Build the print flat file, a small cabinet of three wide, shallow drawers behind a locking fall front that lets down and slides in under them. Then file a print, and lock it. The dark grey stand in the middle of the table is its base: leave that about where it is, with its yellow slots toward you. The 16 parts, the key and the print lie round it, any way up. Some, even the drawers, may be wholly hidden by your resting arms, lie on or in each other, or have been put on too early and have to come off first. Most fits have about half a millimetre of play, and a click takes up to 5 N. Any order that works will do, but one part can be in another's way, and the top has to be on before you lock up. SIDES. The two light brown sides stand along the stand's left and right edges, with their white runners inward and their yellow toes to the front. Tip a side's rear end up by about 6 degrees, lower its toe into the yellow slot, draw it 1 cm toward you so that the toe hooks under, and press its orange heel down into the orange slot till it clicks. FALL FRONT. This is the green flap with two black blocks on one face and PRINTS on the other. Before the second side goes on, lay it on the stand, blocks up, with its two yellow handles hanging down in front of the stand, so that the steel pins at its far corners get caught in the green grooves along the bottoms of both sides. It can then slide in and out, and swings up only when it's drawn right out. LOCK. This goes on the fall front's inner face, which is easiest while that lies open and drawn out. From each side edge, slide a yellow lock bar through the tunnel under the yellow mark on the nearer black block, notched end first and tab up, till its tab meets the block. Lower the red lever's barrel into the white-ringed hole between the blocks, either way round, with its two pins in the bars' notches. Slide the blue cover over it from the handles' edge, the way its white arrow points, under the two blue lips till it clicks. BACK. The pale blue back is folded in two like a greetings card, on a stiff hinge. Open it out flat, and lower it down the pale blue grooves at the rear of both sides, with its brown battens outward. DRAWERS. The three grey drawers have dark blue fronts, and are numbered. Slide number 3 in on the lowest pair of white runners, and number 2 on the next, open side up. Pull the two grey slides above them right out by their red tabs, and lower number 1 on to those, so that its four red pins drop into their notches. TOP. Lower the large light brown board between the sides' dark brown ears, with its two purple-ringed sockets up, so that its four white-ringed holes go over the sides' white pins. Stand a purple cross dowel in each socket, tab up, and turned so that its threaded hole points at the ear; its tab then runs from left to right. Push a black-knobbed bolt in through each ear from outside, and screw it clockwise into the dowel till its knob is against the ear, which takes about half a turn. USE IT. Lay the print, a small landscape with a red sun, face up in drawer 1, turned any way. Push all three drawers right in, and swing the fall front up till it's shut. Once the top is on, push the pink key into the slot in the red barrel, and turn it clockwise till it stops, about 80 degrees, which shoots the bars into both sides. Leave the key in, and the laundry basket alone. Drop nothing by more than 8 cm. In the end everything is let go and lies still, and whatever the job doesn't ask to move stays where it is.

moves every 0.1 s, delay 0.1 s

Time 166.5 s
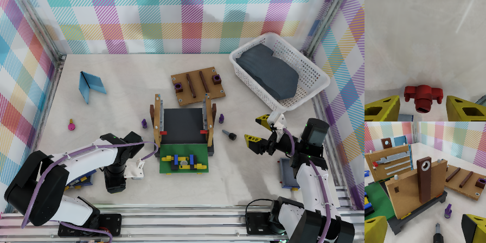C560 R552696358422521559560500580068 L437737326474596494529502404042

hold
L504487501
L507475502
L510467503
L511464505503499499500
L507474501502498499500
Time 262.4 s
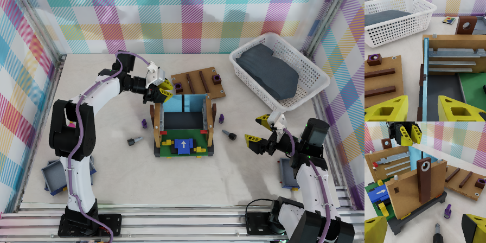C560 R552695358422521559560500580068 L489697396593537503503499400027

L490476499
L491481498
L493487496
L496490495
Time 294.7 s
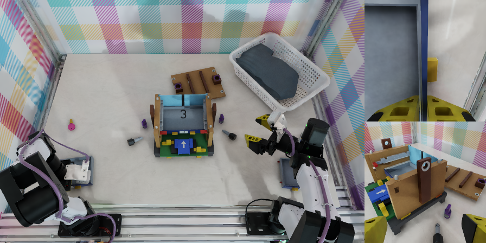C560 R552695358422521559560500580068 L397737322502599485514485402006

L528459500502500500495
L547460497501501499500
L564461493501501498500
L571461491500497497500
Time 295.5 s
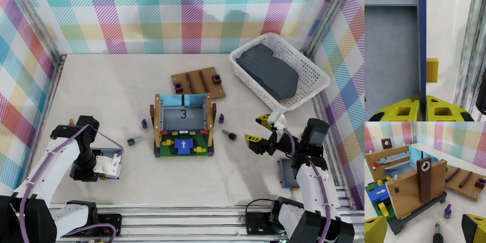C560 R552695358422521559560500580068 L431718325496600493498493400005

L572467491500487496496
L572473492499488497496
L573479493499489497496
L573483495500490497496
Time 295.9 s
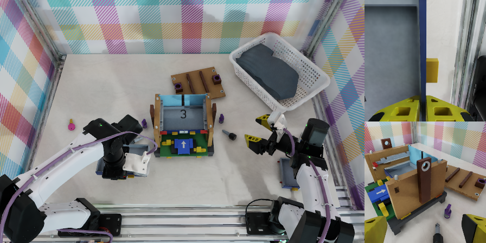C560 R552695358422521559560500580068 L455712324496600495498495400005

L575486497502491496496
L578487500503492495496
L579488502504493494496
L578488505505494494496
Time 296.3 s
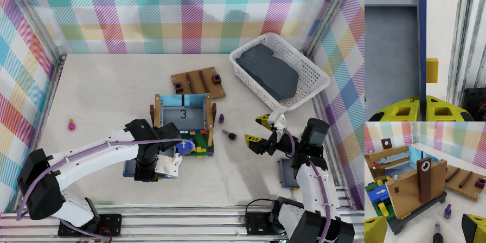C560 R552695358422521559560500580068 L478711323494600496500496400005

L567489505504495494496
L557490505504496495496
L539495505503497495496
L527500506503498496496
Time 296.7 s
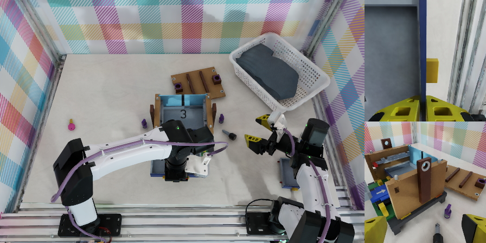C560 R552695358422521559560500580068 L497711323496600498501498400005

L515504507503498497496
L512507510503498496496
L511504515503499495496
L508504519502499496496
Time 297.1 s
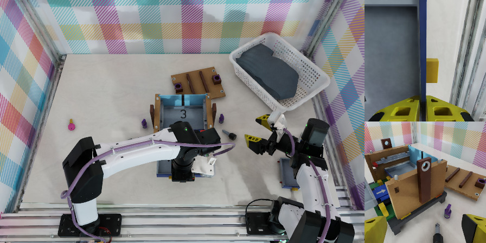C560 R552695358422521559560500580068 L499714324497600498502498400005

L506502516502500497496
L505499513502500497496
L506496508502501497496
L506495505502502497496
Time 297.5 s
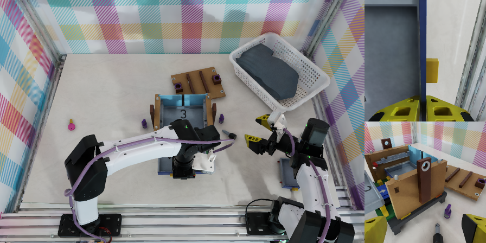C560 R552695358422521559560500580068 L499716327497600498504498400005

L506495505502502497496
L506495505502502497496
L506495505502501497496
L505495504
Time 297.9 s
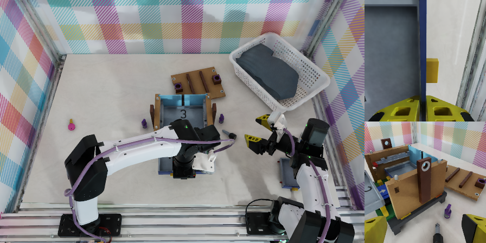C560 R552695358422521559560500580068 L499716327498600499503499400005

L504495504
L503495503
L502496502
L501497501
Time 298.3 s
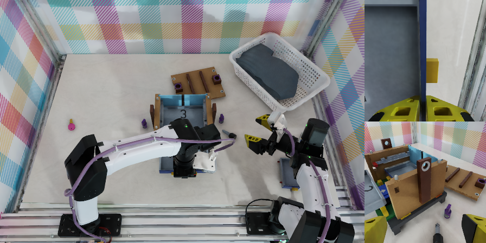C560 R552695358422521559560500580068 L500715328499600500503500400005

L501498500
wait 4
L499499503
L499498506
L499498505
L499499506
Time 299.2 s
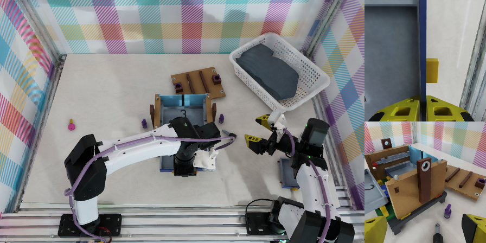C560 R552695358422521559560500580068 L501714330500600501503501400005

L498501505
L498501507
L498503507
L497504504
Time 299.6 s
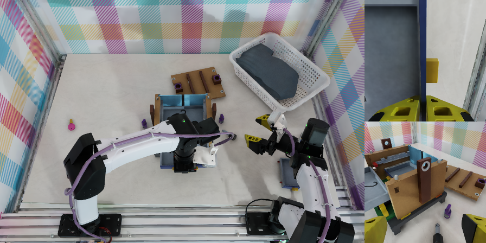C560 R552695358422521559560500580068 L501713333502600502504502400005

L497506500499501503496
L497507498499501503496
L497507498499501503496
L497507498499501503496
L497507498498501503496
L497507498498501503496
L497506498499501503496
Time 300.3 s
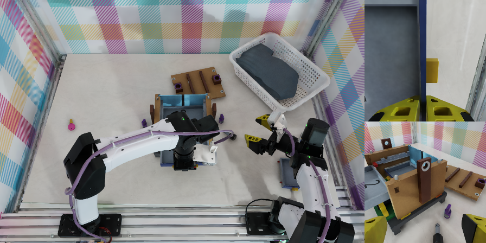C560 R552695358422521559560500580068 L501713333502600502503502400005

L497504498
L497501498
L498501498
L498501498
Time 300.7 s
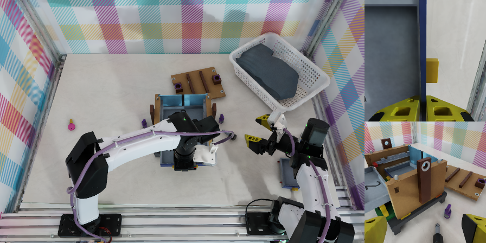C560 R552695358422521559560500580068 L500714333501600502503502400005

L497501498
L497501498
L497501498
L497501498
L497501498
L497501499
L498501499
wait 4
L500500502
L500500503499499500496
L501500505
L501501507
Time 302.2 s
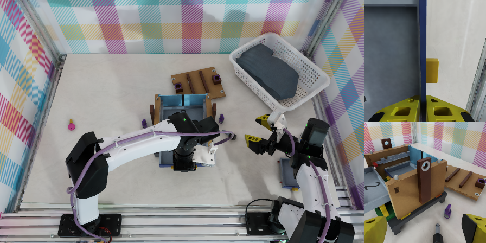C560 R552695358422521559560500580068 L500715333499600501503501400005

L502500510
L504498511
L505497513
L505496515
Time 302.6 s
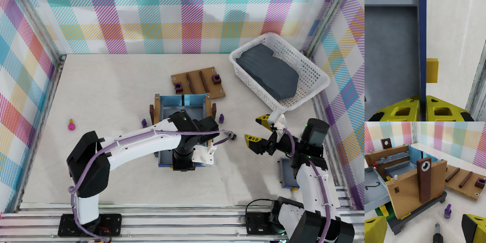C560 R552695358422521559560500580068 L499715333497600500503500400005

L505496517
L506496519501500497496
L507496519502501497496
L506497519503501497496
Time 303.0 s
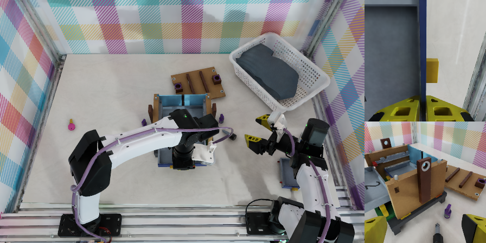C560 R552695358422521559560500580068 L499714334497600497505497400005

L506498518504502497496
L506498519504501497496
L506498519504501497496
L506498519504501497496
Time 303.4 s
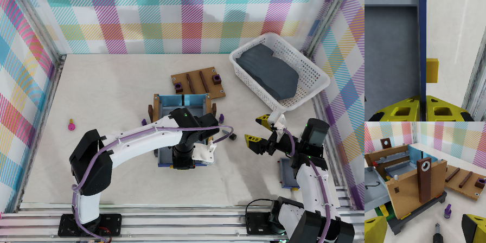C560 R552695358422521559560500580068 L499714334497600495505496400005

L505499518505502497496
L504500517506502498496
L504500517506502498496
L505500517506502498496
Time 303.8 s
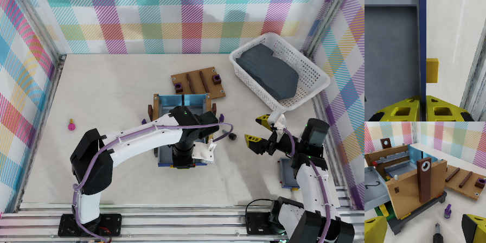C560 R552695358422521559560500580068 L499714334497600494505494400005

L504500517506502498496
L505500517506502498496
L504500517506502498496
L505500517506502498496
L504500517506502498496
L504500517506502498496
L505500517506502498496
L505501513507502497496
L506502510507502497496
L505502506507502497496
L505503503507502497496
L505503502507502497496
L506499499507501496496
L506497497507500495496
L506495494506500495496
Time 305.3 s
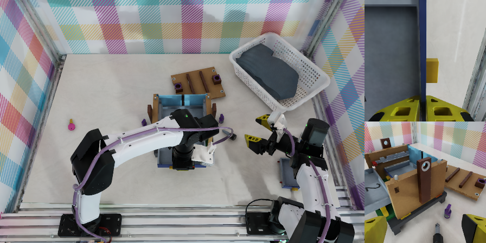C560 R552695358422521559560500580068 L498717333495600496502496400005

L506492494505500495496
L507490496504499494496
L507490499504499494496
L507489499504499494496
L507489498504499494496
L508489498504499494496
L508490498504499495496
L507489498504499494496
L507489498504499495496
L506490499504499495496
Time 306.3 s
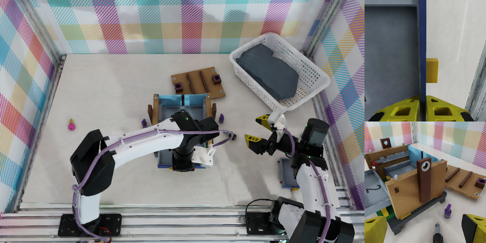C560 R552695358422521559560500580068 L498717333496600498502498400005

L505491499503499496496
L503495499502499498496
L500500497
L499503495
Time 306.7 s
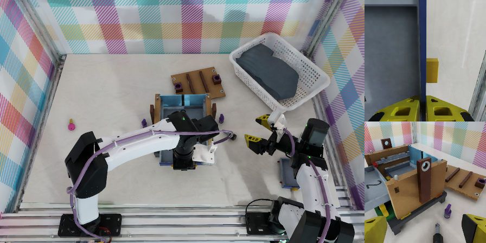C560 R552695358422521559560500580068 L500714334500600503502503400005

L499503495
L499503496
L499503496
L499503497
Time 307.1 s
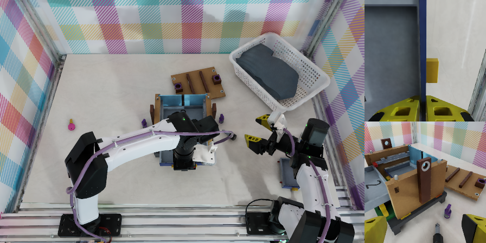C560 R552695358422521559560500580068 L500714334500600503503503400005

L500503497
L500503498
L500503498
L500503498
L500503498497500501496
L499503499496500501496
L499503499497500501496
L499503500497500501496
L499502502
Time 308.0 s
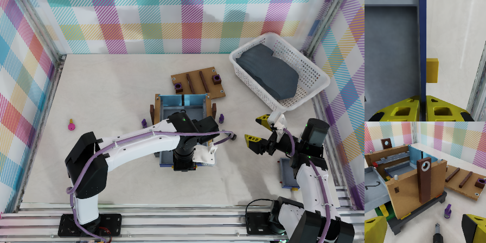C560 R552695358422521559560500580068 L500714333501600502503502400005

L499502505
L499502506
L499501508
L499499510
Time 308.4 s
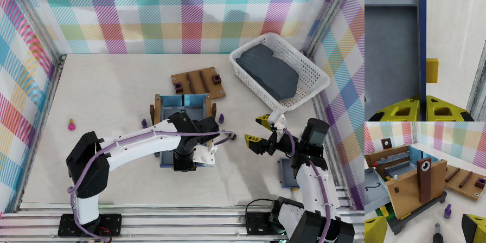C560 R552695358422521559560500580068 L500715334500600501503501400005

L500497511
L500496511
L500497510
L499497509
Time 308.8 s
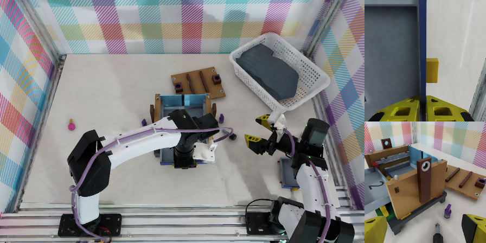C560 R552695358422521559560500580068 L500715336500600501504501400005

L498497509
L498498508
L499498506
L499498504
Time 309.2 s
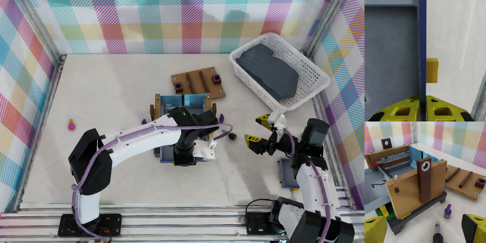C560 R552695358422521559560500580068 L500715338500600501504501400005

L499498503
L499498503
L499498503
L499499503
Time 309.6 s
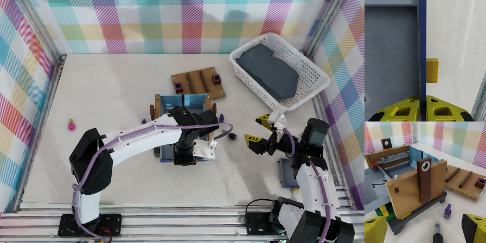C560 R552695358422521559560500580068 L500715338500600500504500400005

L499499502
hold
hold
hold
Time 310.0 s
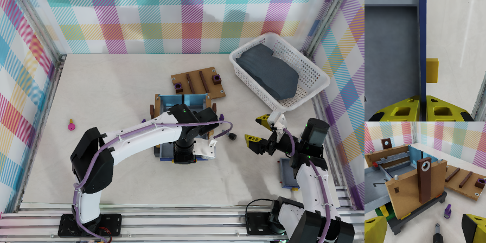C560 R552695358422521559560500580068 L500714339500600500503500400005

hold
L500500503
L500500508501499500496
L500499511
L499499512
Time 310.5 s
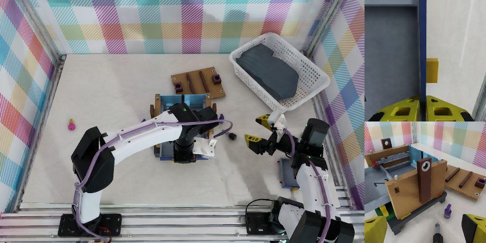C560 R552695358422521559560500580068 L500714340500600499503500400005

L499498509
L499497505
L499500503
L499504503
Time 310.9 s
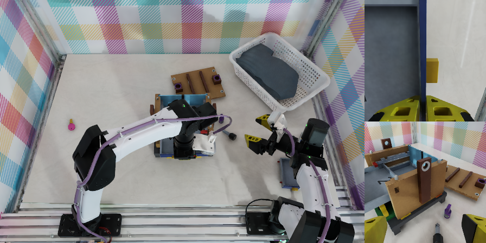C560 R552695358422521559560500580068 L500714342500600500503500400005

L499503505
L499503507
L500502509
L501501510
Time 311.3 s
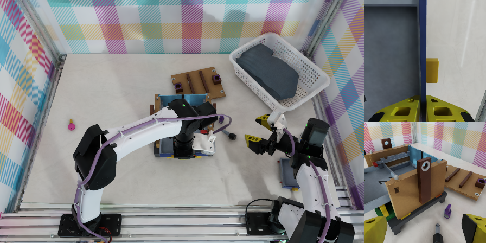C560 R552695358422521559560500580068 L500714343500600499503499400005

L500500511
L499500510502500500496
L499500507
L500500504
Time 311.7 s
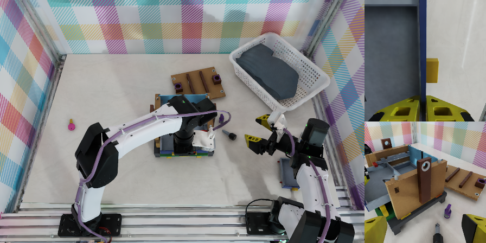C560 R552695358422521559560500580068 L500714346500600500503500400005

L500500503
L500500503
L500500503
L500500503
L500500503
L500500502
L500500502
L501500502
hold
L501500502
L501500502
L501500505
L501500507
L501500509
L500500510
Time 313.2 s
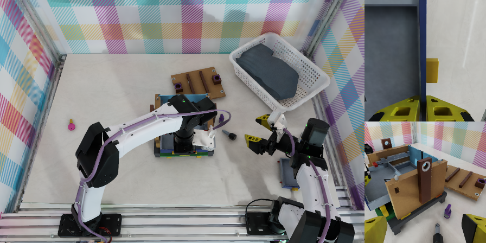C560 R552695358422521559560500580068 L500714347500600500503500400005

L499500508500501500514
L499500505500501500508
L499499501500501500505
L499501499
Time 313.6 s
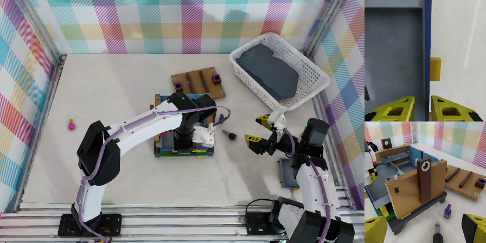C560 R552695358422521559560500580068 L500714349500600501504501400012

hold
hold
hold
L499501503499501493500
L500501506499501485500
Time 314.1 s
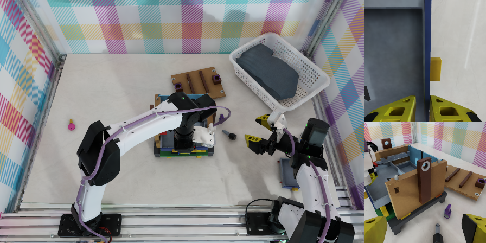C560 R552695358422521559560500580068 L500714349500600501503501400012

L500500509499500478500
L505492512501500471500
L508490517502500471500
L509490523504501473500
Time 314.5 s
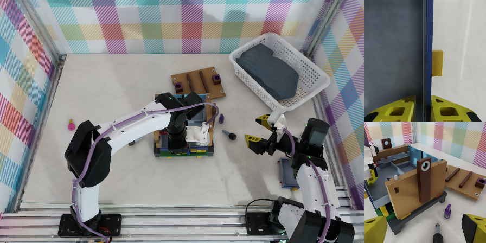C560 R552695358422521559560500580068 L498716349519598495503494400012

L508491533506500480500
L507491543508500486500
L507491552511499490500
L506494556511499494500
